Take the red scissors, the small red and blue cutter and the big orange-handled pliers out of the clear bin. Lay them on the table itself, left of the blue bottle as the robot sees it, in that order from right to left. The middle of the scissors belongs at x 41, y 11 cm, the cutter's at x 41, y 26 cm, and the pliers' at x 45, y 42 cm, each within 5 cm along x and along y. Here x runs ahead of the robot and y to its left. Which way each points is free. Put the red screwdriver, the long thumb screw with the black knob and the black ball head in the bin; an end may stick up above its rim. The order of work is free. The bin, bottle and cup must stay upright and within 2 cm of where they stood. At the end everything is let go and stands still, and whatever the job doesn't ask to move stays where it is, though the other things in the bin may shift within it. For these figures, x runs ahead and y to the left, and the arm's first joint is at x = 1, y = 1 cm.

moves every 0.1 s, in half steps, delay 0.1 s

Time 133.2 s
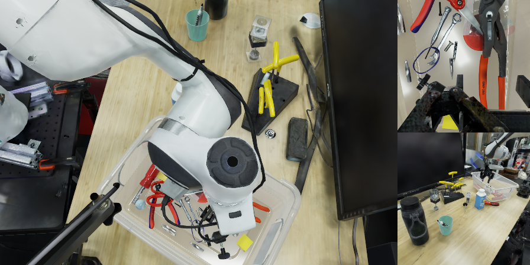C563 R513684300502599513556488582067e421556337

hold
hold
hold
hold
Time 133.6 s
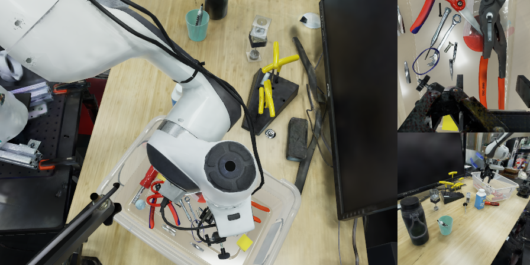C563 R512685300503599515556487582067e420556337

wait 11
R504500498
R504500498
R504526501498500499463
R504554501498500499463
R505572504498500499466
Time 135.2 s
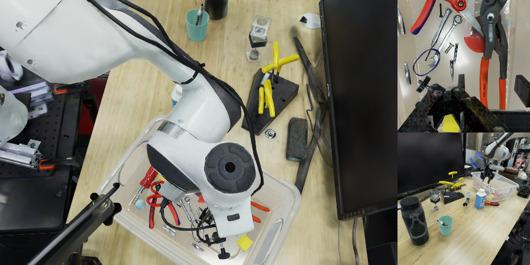C563 R512686300502599515556487582059e421557337

R509580504498500499476
R512568504500500497486
R515550503
R516530502
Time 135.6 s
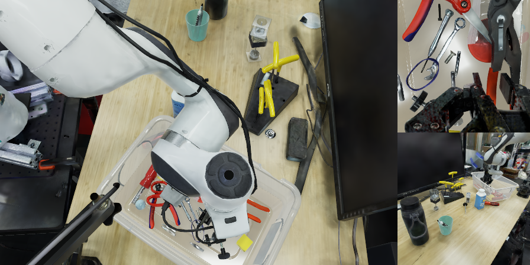C563 R511697301500599515556488582030e425561336

R516516502
R513508502
R512504501
R512502501
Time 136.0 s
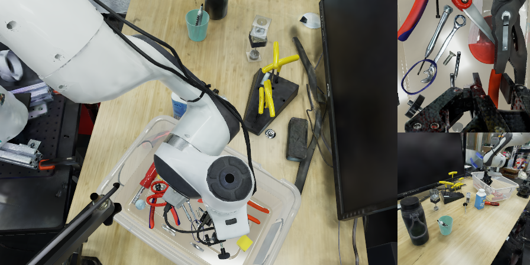C563 R511699301500599515556488582030e426564335

R510502503
R510502503
R508502503
R503502502
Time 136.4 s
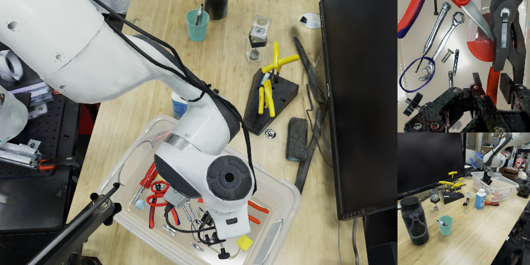C563 R512699301502599514556487582030e426564335

hold
hold
hold
hold
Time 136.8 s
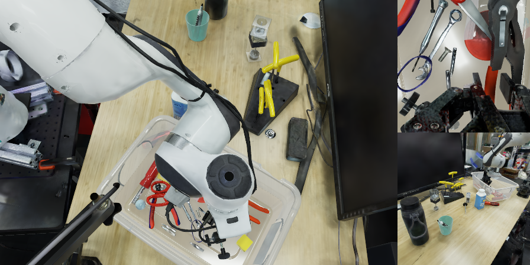C563 R513700301503599514556487582030e426564335

hold
hold
hold
hold
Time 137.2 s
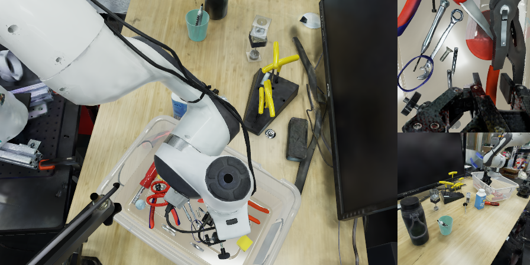C563 R513700301503599515556486582030e426564335

R499500502500500500470
R500500500500500500470
R500498500500500500474
R501498498500500500484
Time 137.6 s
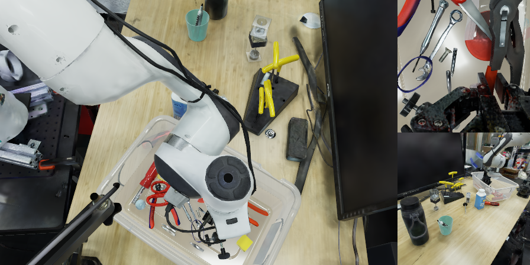C563 R513700301503599515556486582016e426564335

R500498497500500500486
R500498497500500500486
R498480493500500500486
R496462492
R491440489
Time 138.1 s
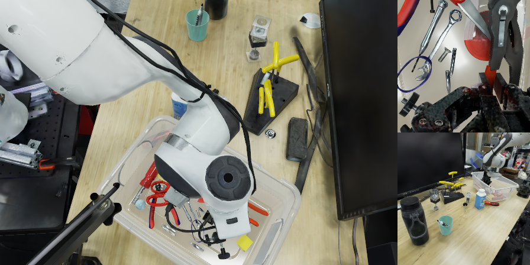C563 R513700301503599515556486582014e426564335

R484420488
R482428494
R480444500
R481462506
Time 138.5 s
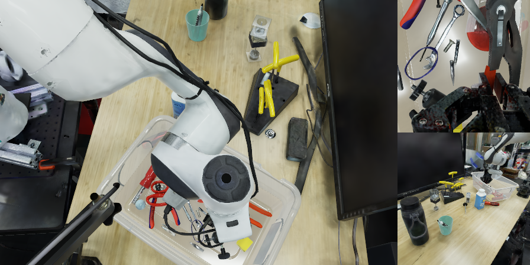C563 R514693299505599514556485581014e424561335

R482476507501498506490
R482480507501498506490
R485480507
R488480503
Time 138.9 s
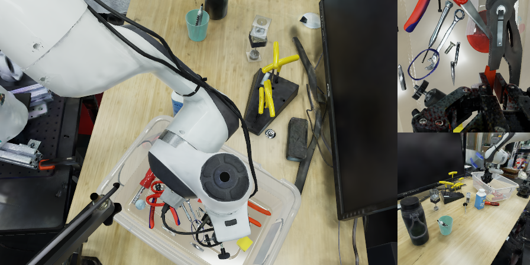C563 R512692299504599515556485581014e423559335

R492482501
R494490498
R496496499
R500504500
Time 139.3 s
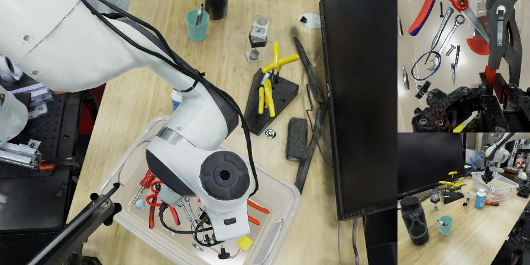C563 R511689300503599515556485582014e422558335

R502506501
R503506500
R504504498
R505504496
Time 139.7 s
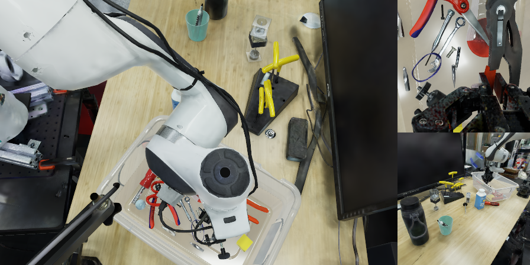C563 R511689300502599515555486582014e422558336

R505504496
R505504496
R504504498
R506504499
R506504499
R506504499
R506504499
R506502499
R507502498
R507500498
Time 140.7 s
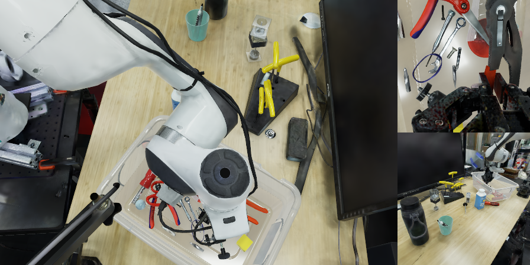C563 R511689300502599515556486582014e422558336

R507500498
R504500498
hold
hold
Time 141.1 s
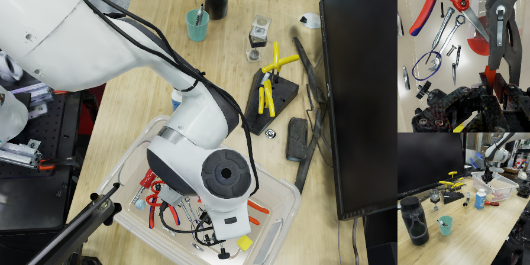C563 R511689300503599515556486582014e422558336

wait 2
R490478503
R479454505
R465412521498502499490
R450372538
R436352567498502499490
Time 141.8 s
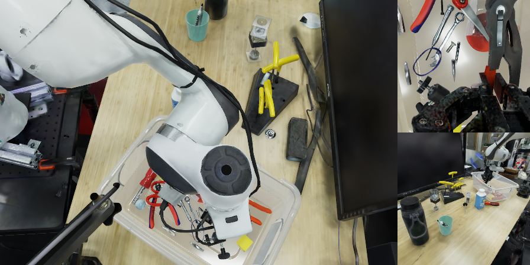C563 R512685299504599514556487582014e420555337

R427348590500498500490
R425374616499490502490
R426402632500482503490
R433436656499472504490
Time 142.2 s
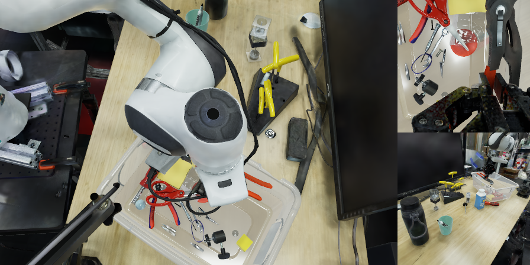C563 R509666310506599512554487583014e409544344

R440458674498466506490
R444472685498460506490
R447478687498458506490
R447482681496458505490
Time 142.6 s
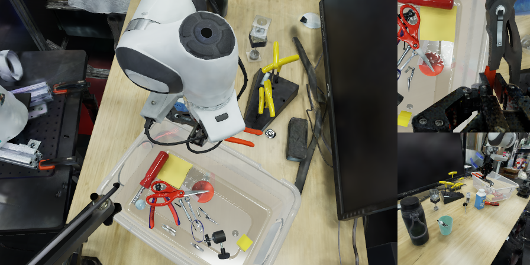C563 R504660336502599511538489592014e401537353

R447484674496458502490
R446488671496458502490
R447492667494456501490
R448500665496456499490
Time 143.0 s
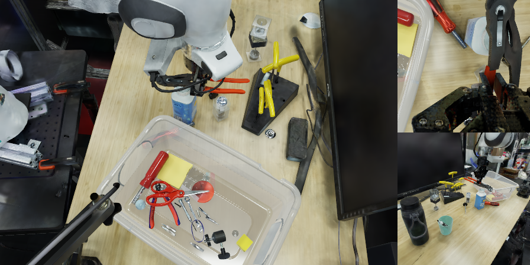C563 R500660365498599510517491598014e398535359

R448506665496458499490
R448510663494458498490
R448514660495458496490
R448516660495456496490
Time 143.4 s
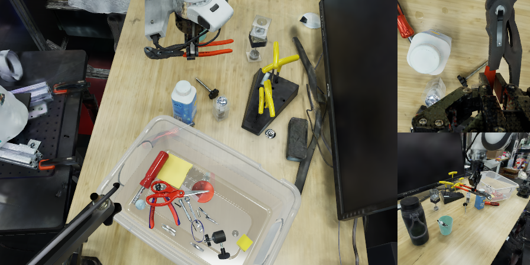C563 R494662392496600507494493600014e397535365

R449522661497456498490
R450526659497458498490
R452528661498458496490
R455532663500458497490
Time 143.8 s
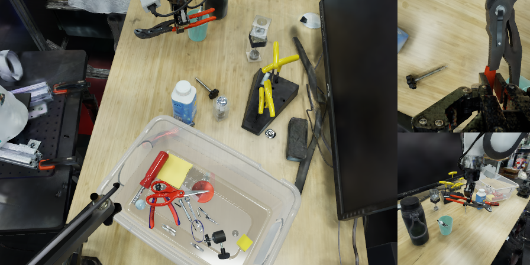C563 R485665418496600504471495596014e397536371

R457534664500458497490
R460550659498460499490
R465564653500462500490
R469588644499466502490
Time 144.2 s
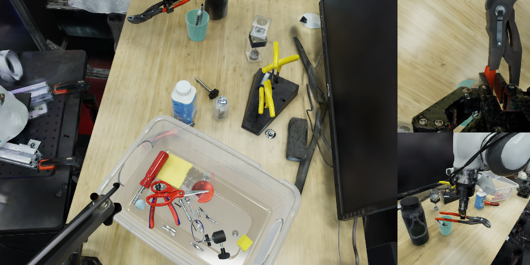C563 R477670443498600501451498587014e402540379

R474608634498468503490
R481618610498476503490
R490622592499482504490
R501606556498490503490
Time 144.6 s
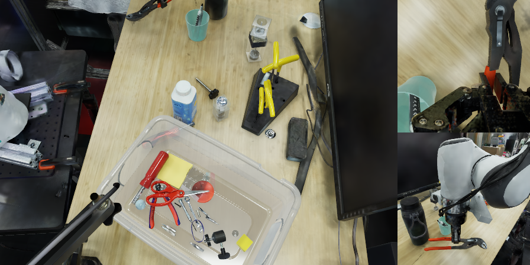C563 R470684462497600500437498578014e411549388

R509588529499494502490
R515560511
R512538504
R510520500
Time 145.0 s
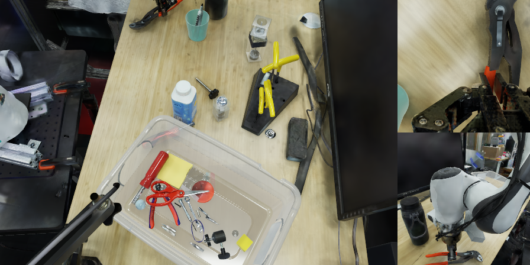C563 R470698468495600499435497576014e418559394

R507510500
R504504501
hold
hold
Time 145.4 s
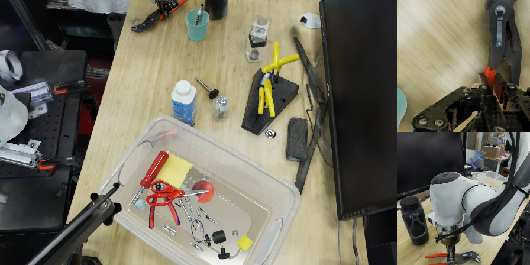C563 R471701468495600500435497576014e419561394

hold
hold
hold
hold
